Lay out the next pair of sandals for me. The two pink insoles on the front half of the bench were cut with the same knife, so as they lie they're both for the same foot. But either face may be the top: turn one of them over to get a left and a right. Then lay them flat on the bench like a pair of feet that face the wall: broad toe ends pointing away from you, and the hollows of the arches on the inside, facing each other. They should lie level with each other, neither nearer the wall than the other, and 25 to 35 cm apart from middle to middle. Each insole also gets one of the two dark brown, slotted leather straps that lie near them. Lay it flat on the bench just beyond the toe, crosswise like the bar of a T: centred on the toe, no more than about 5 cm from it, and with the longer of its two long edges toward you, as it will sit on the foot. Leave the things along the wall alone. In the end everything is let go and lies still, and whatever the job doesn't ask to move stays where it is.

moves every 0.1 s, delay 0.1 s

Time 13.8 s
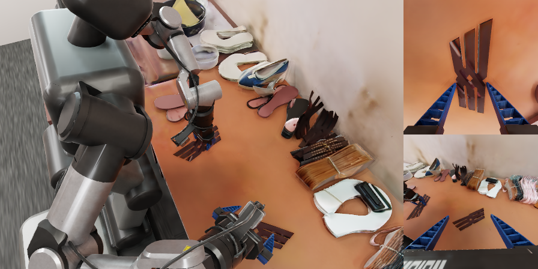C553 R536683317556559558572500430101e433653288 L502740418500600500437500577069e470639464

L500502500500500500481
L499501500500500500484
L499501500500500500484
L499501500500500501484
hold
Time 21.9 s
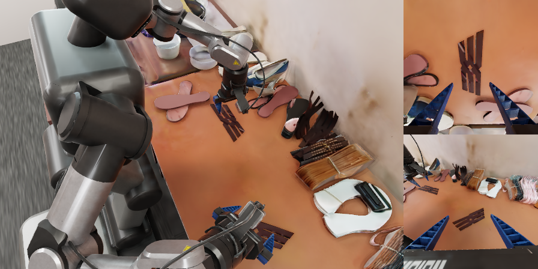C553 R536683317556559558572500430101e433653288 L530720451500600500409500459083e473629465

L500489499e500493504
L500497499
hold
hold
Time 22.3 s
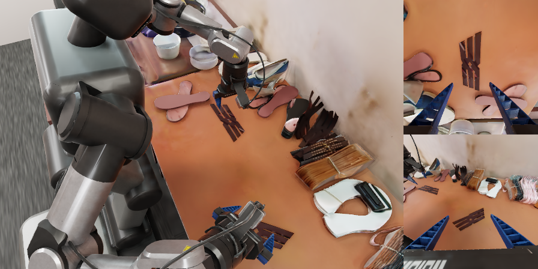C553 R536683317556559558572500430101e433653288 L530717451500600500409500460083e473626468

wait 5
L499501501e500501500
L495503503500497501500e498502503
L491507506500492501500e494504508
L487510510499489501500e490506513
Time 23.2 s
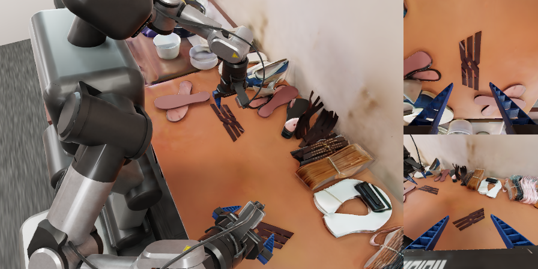C553 R536683317556559558572500430101e433653288 L528718452499600500411499454083e471627470

L482512512499486501500e486508517
L479513514499483501500e483509520
L475515514499482501500e480510522
L472515516499480500500e477510523
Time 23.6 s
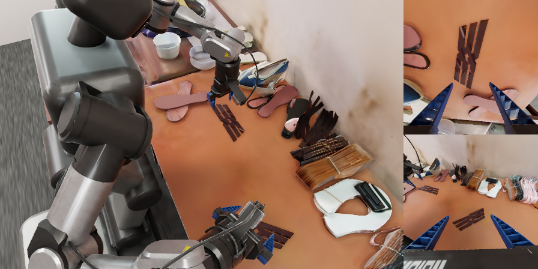C553 R536683317556559558572500430101e433653288 L520723457498600498425498434083e465630477

L470515516499478500500e474509524
L468514517500477501500e472509522
L466513517500477501500e471508521
L465512516500477501500e468507521
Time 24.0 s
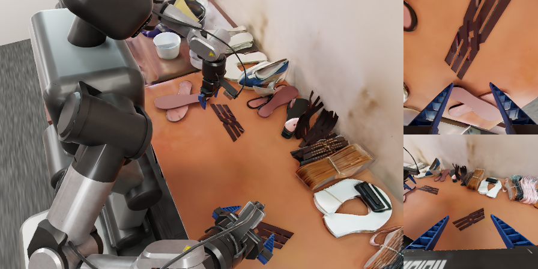C553 R536683317556559558572500430101e433653288 L507728464499600498452497412083e454633487

L465510515500477501500e468505519
L465508513500478500500e467503518
L466506513501479500500e467501516
L468504511501480500500e470500513
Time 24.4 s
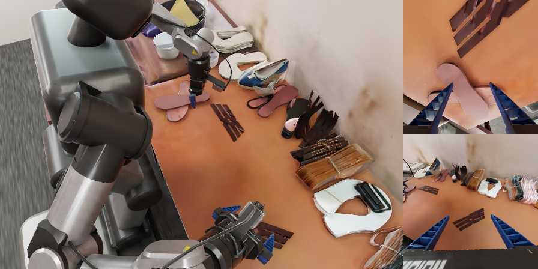C553 R536683317556559558572500430101e433653288 L493732470499600498485498401083e441634494

L471502509501482500500e472498511
L473502508501484500500e475497509
L478501506501486499500e478497507
L482500505501489500500e482498505
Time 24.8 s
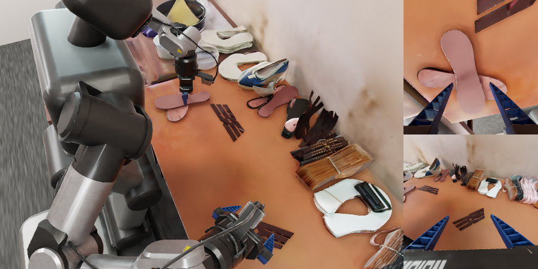C553 R536683317556559558572500430101e433653288 L482732474500600500510500400083e431634498

L487500503500492500500e488498504
L492500502500496500500e493498502
L497500501e497500501
hold
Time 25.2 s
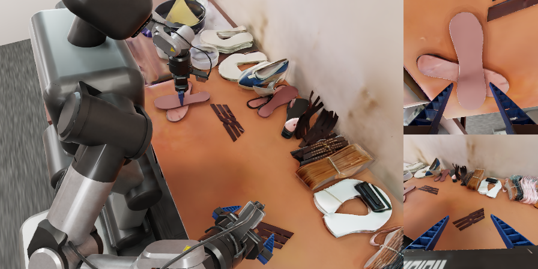C553 R536683317556559558572500430101e433653288 L478732474500600500517500401083e427633499

hold
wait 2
L501505500500500499506
L502510499499500499506
L501509499
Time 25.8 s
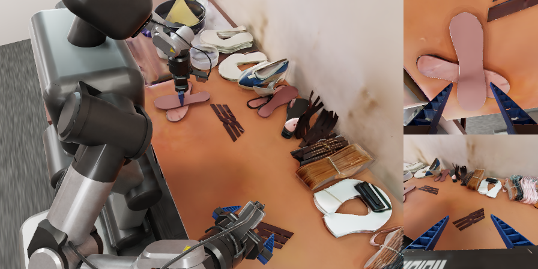C553 R536683317556559558572500430101e433653288 L479734474501600499517499401088e427634499

L500508500
L500509499
L500508499
L500504500500501500460
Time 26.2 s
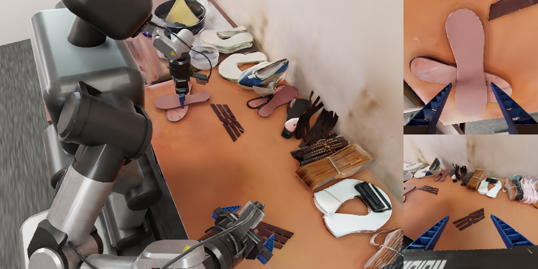C553 R536683317556559558572500430101e433653288 L479736474501600499517499401089e427635499

L500502501500501499460
L499501500500500500473
L499501500500500500479
L499501500500500500479
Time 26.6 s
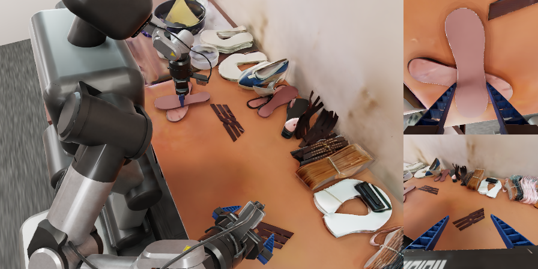C553 R536683317556559558572500430101e433653288 L479737474501600499516499401069e427635499

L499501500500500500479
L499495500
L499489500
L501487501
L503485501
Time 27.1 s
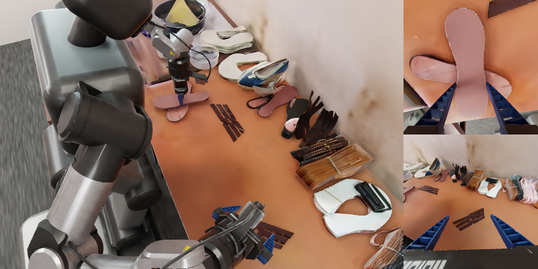C553 R536683317556559558572500430101e433653288 L478734474501600499516499401069e427634499

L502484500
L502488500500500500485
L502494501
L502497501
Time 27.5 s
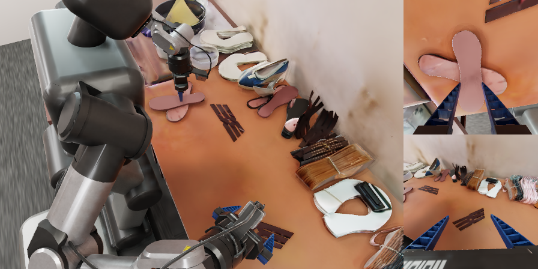C553 R536683317556559558572500430101e433653288 L479730474501600499516499401048e426632500

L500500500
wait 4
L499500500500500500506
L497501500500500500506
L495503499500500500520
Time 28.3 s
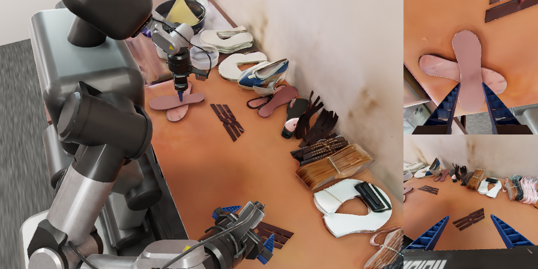C553 R536683317556559558572500430101e433653288 L478730474501600499516499401053e426632500

L494504498500500500517
L494504498500500500508
L495504499500500500516
L495504499500500500515
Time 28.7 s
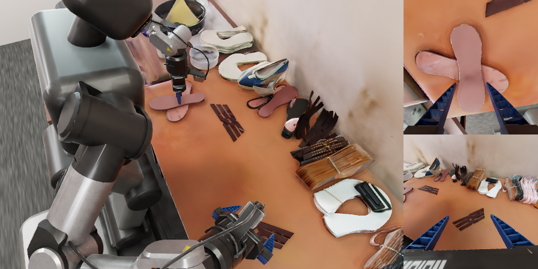C553 R536683317556559558572500430101e433653288 L476732474501600499516499401076e425632500

L496504499499500500508
L496503499
L497502500
L498503500
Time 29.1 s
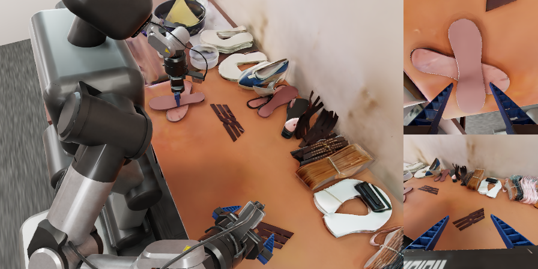C553 R536683317556559558572500430101e433653288 L475733473501600498516498401084e424632500

L500503500
L500504500
L500504500
L499504500
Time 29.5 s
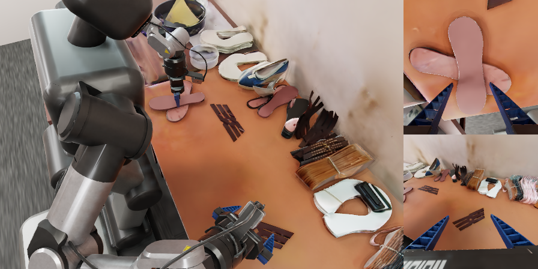C553 R536683317556559558572500430101e433653288 L474734473501600498516498401084e424633500

L500504499
L500505499
L500504499
L500503500
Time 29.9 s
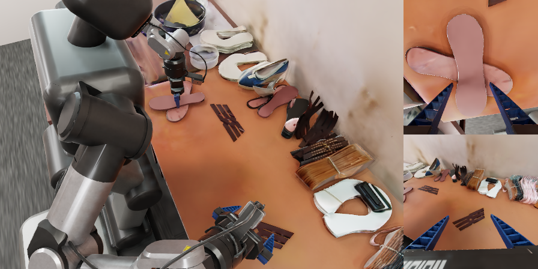C553 R536683317556559558572500430101e433653288 L474736473501600498516498401084e424634500

L500504500
L500504500
L500503499
L501502499500500499461
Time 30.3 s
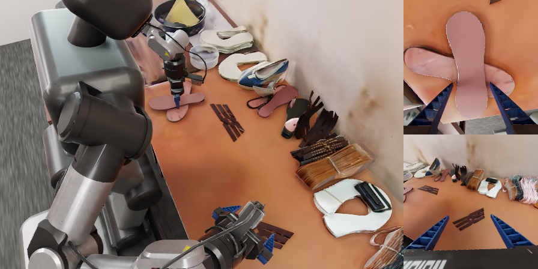C553 R536683317556559558572500430101e433653288 L474737473501600498516498401084e424634500

L500501499500500500461
L499500499500500500475
L499500499500500500478
L500500499500500500479
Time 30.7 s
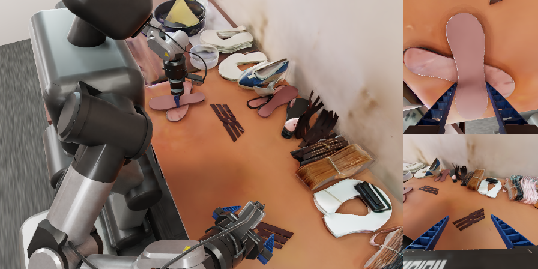C553 R536683317556559558572500430101e433653288 L474737473502600498516498401067e423634500

L500500500500500500479
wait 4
L500493500e499497501
L500479500e496490504
L501475500e495488505
L503485501e497494502
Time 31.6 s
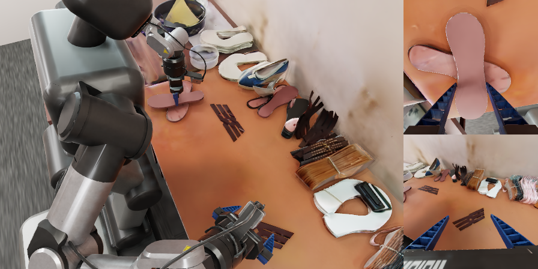C553 R536683317556559558572500430101e433653288 L474731473501600498516498401067e422632500

L501496500
hold
hold
hold
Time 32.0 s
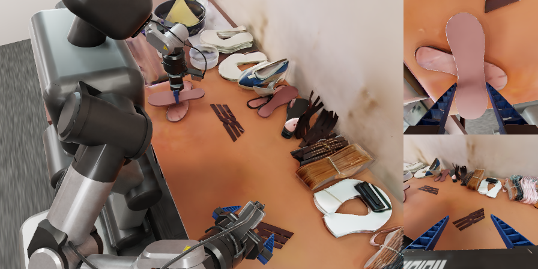C553 R536683317556559558572500430101e433653288 L474730473502600498516498401067e422631501

hold
L500500500500501500490e500500500
L501500498500504500490e502500500
L502500496500507500490e503501499
L504501493499510499490e505502499
L505502490499513499490e507502498
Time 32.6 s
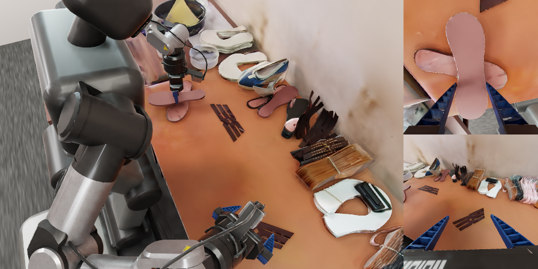C553 R536683317556559558572500430101e433653288 L475730472502600498507498400067e423632501

L506502488499516499490e509503498
L507501486499519499490e510504497
L507501485499521499490e512504497
L507502484499523499490e513503496
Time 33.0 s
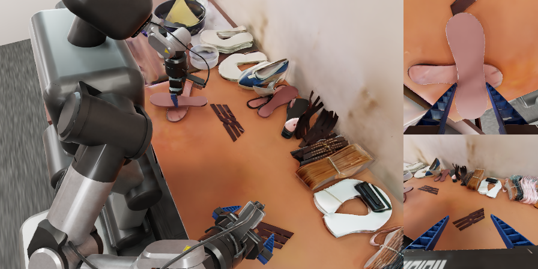C553 R536683317556559558572500430101e433653288 L477731467502600496480496402067e427633499

L507502483499525499490e514503496
L508502482500527498490e515504495
L509502482500528498490e515503494
L508502480499530499490e516503494
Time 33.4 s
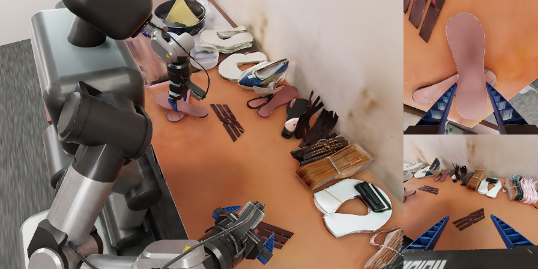C553 R536683317556559558572500430101e433653288 L480731459502600494442497418067e432634498

L508501481499531499490e517502494
L507501481500532498490e516501493
L507501481500532498490e517501493
L506501480500533498490e517501492
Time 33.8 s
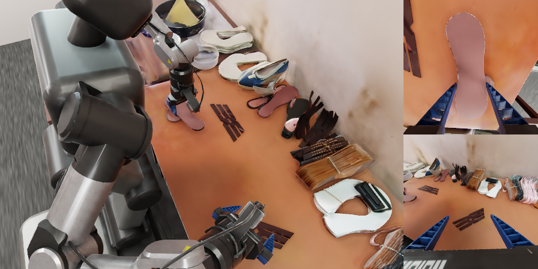C553 R536683317556559558572500430101e433653288 L482732452501600493411498455067e439635495

L506501481500533498490e518501492
L506501482501534498490e518500491
L506501482501533498490e518500490
L506501483501533498490e517499490
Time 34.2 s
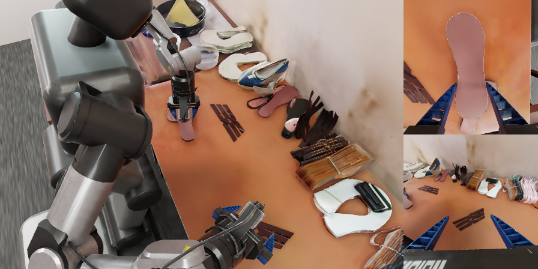C553 R536683317556559558572500430101e433653288 L484732444500600493400501504067e446635491

L505500485501532498490e516499490
L505500486502531498490e516498490
L504501486502530499490e516498490
L503500486502528499490e514498490
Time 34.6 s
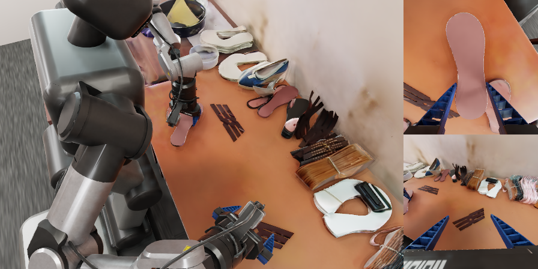C553 R536683317556559558572500430101e433653288 L486733438500600495413502549067e452635488

L503500489502526499490e513498491
L502501490502525499490e512497492
L502501491501523499490e511497492
L502500492501521499490e509498493
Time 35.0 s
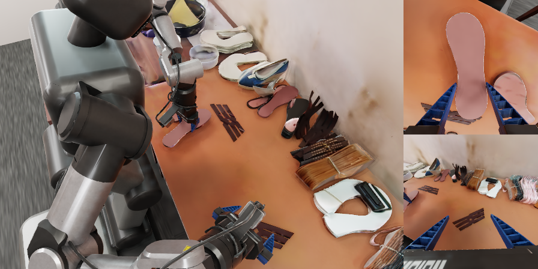C553 R536683317556559558572500430101e433653288 L487733434500600497437502578067e457634484

L502500493502518500490e508498493
L501500494502515500490e508499493
L501500496501511500490e506498495
L501500498501508500490e504498497
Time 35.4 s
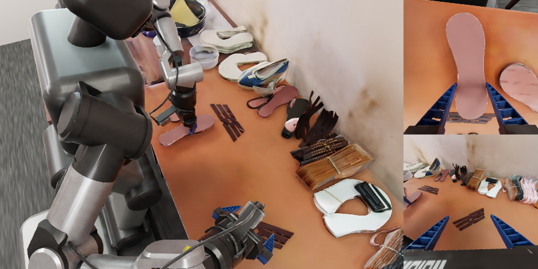C553 R536683317556559558572500430101e433653288 L487733431500600500456500590067e459633482

L501500498500505500490e503499498
Le501500499
hold
hold
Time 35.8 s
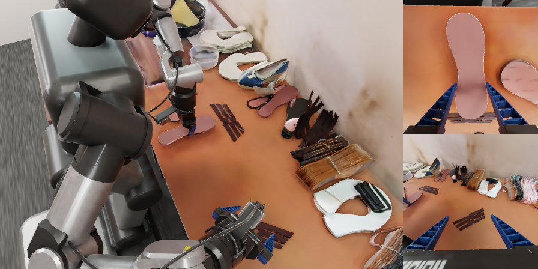C553 R536683317556559558572500430101e433653288 L487733431500600500460500592067e460633481

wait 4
L500504500
L500508499
L499510499
L499510500
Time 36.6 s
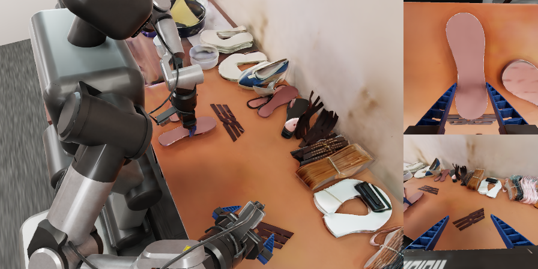C553 R536683317556559558572500430101e433653288 L488735431500600500460500591067e460634481

L500509500
L500507500
L500506500
L499505500
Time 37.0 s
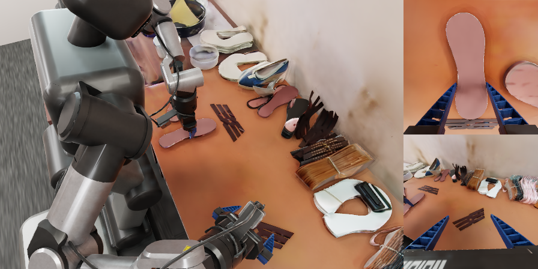C553 R536683317556559558572500430101e433653288 L488738431500600500460500591067e460636480

L499503499500500500518
L500502499500500500518
L500501500500500500514
hold
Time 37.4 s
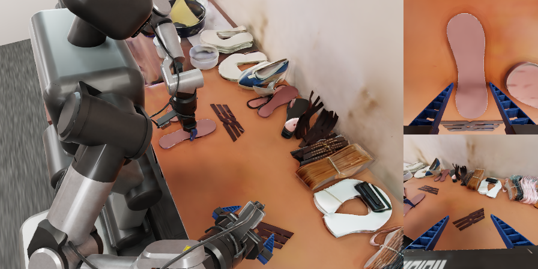C553 R536683317556559558572500430101e433653288 L488739431499600500460500591083e460636480

hold
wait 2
L500494500
L500488500
L501484500
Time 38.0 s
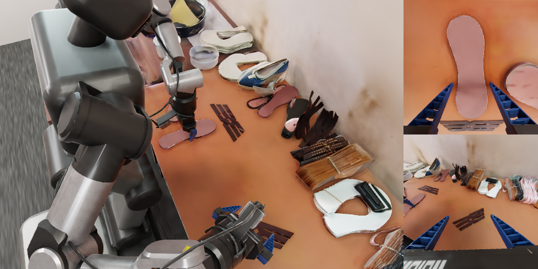C553 R536683317556559558572500430101e433653288 L487737431499600500460500592084e460635480

L501484500
L501490500
L502496501
hold
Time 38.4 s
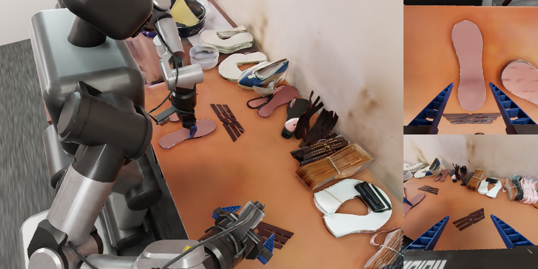C553 R536683317556559558572500430101e433653288 L487733431499600499460500592084e459633482

hold
L501500508500494500500e494501505
L501501528498479500500e477503519
L497505556497462501500e456505533
L489506580498453501500e441502537
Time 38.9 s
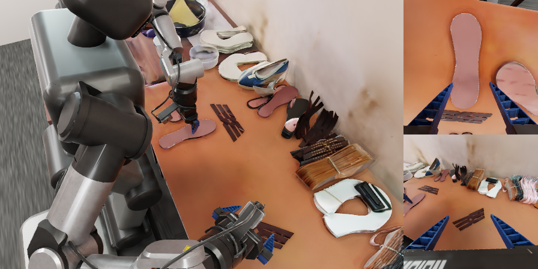C553 R536683317556559558572500430101e433653288 L488734442500600497435502576084e450633488

L478504591501452501500e436496534
L473501584503460501500e444492524
L478500557503475501500e464493514
L490500523501489501500e486497505
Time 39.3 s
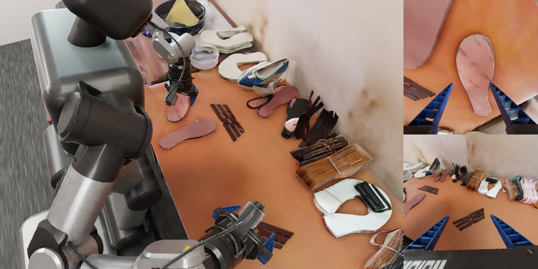C553 R536683317556559558572500430101e433653288 L479734475500600500405500530084e431632499

L498500503
hold
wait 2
L501502500
L501504500
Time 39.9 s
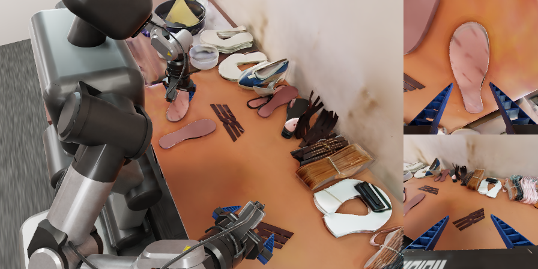C553 R536683317556559558572500430101e433653288 L479734476500600500404500527084e429632499

L502505500
L501504500
L501504501
L501504501
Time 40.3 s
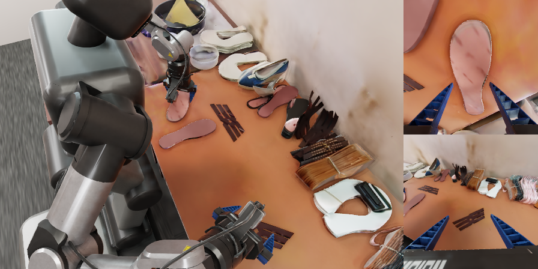C553 R536683317556559558572500430101e433653288 L479736476500600500404500527084e429633499

L500503500
L500503499
L500504500
L500505500
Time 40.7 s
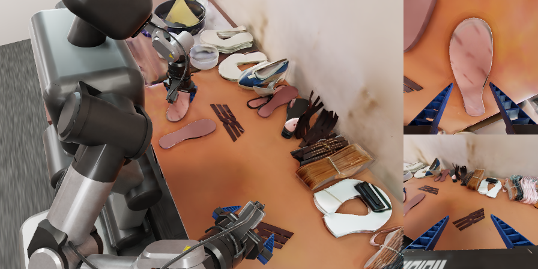C553 R536683317556559558572500430101e433653288 L480737476500600499404500527084e429633499

L500505500
L500504499
L500504500
L499505500
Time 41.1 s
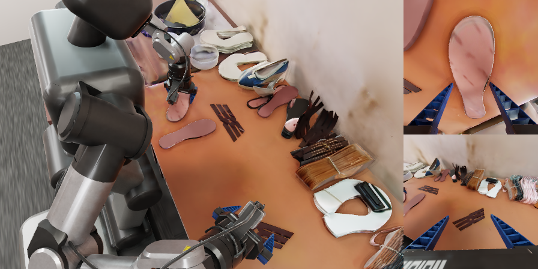C553 R536683317556559558572500430101e433653288 L480738476500600499404500527084e430634498

L499504500
L499502500501501500462
L500501500501501500462
L500500498500500500477
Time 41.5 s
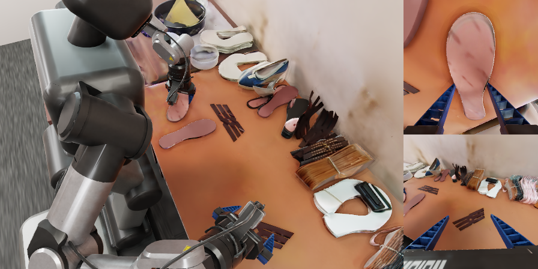C553 R536683317556559558572500430101e433653288 L479739476500600500404500527069e430635498

L500500498500500500479
L500500499500501500479
L500500500500501500479
hold
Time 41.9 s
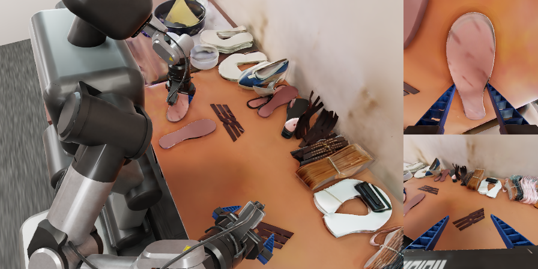C553 R536683317556559558572500430101e433653288 L479739476500600500404500528068e430635498

hold
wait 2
L501488500e498493503
L501467500e495480508
L502461502e494477508
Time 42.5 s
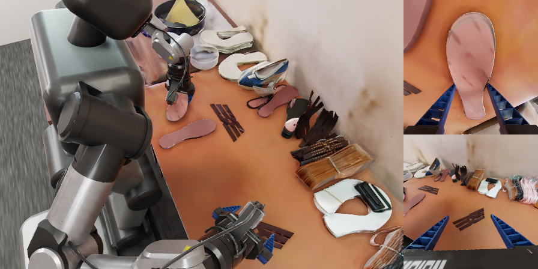C553 R536683317556559558572500430101e433653288 L479734475499600500404499528068e429633499

L503478502e496487505
L501494501
hold
hold
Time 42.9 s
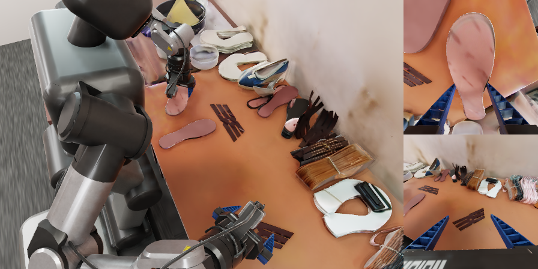C553 R536683317556559558572500430101e433653288 L480728476500600500404500528068e428628501

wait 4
L499500499499498500490e499500500
L498501495497495501490e500500500
L496501489495490502490e500502499
L494501483493485504490e501503499
L493501476490481505490e502504499
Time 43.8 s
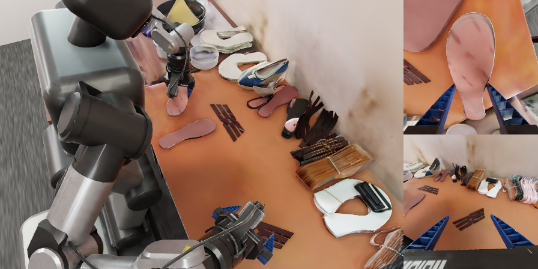C553 R536683317556559558572500430101e433653288 L478728471497600493401498514068e428629500

L494499472488477507490e502504499
L495497468487474509490e502505498
L497493463486471510490e502505498
L499489460484468512490e501505498
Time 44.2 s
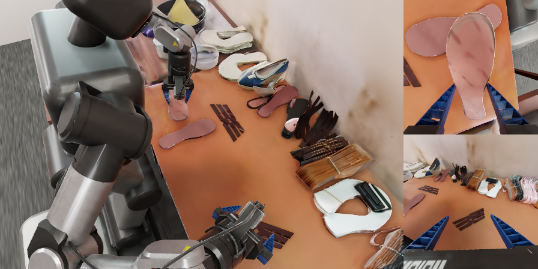C553 R536683317556559558572500430101e433653288 L475726458491596472404484477068e429630500

L503485458483466514490e501505498
L507481457483465516490e502506498
L511475456481464518490e502506498
L516470458480464520490e502506497
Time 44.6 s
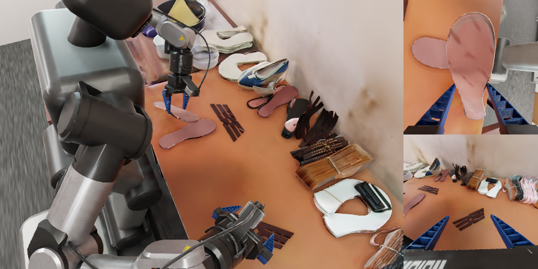C553 R536683317556559558572500430101e433653288 L477717439492582443435452441068e430632499

L521466461480465523490e503507497
L526463465479466524490e503507497
L530459470478467525490e502507497
L532457477477469526490e502507497
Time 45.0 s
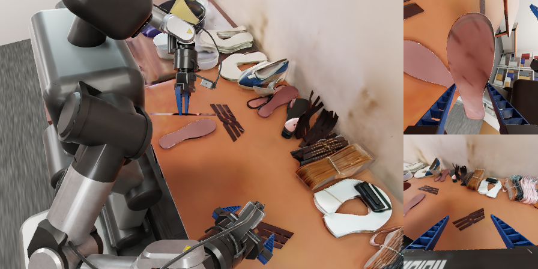C553 R536683317556559558572500430101e433653288 L487701424502558419492419442068e431634498

L535456483476471526490e502506497
L537457489476474526490e502506497
L537458495476477525490e503506497
L536460500477480524490e502506497
